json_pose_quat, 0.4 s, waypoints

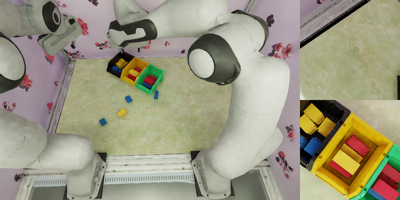R 546 91 259, 4 -1 -100, 6 -100 1, 77. L 499 390 313, -1 0 -100, 83 -55 -1, 37. Camera -115 1 851, 51 -1 -86, -2 -100 0
{"right": {"position": [0.546, 0.091, 0.259], "rotation": [0.007, 0.999, 0.031, 0.019], "gripper": 0.077}, "left": {"position": [0.499, 0.390, 0.313], "rotation": [0.002, -0.882, -0.472, 0.002], "gripper": 0.037}}

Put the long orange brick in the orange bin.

{"right": {"position": [0.528, 0.083, 0.267], "rotation": [0.001, 1.000, 0.009, -0.001]}, "left": {"gripper": 0.038}}
